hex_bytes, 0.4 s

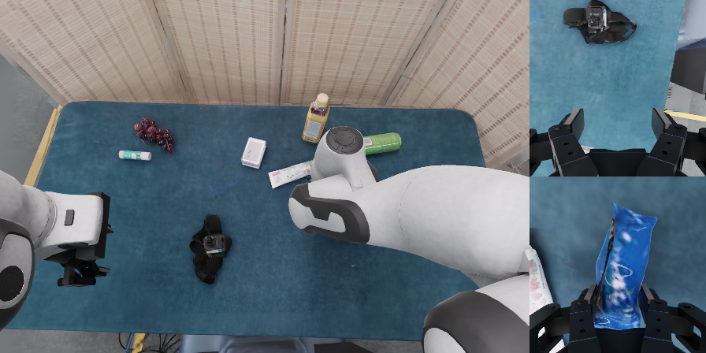R 149 828 281, 1 100 0, 22 0 -97, 39. L -297 568 89, 6 100 -2, 11 -3 -99, 65. Camera 880, 0 92 38, 100 0 0

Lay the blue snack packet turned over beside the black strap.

70986765787F62560D8B991A7B28987BC9F85FD3C4
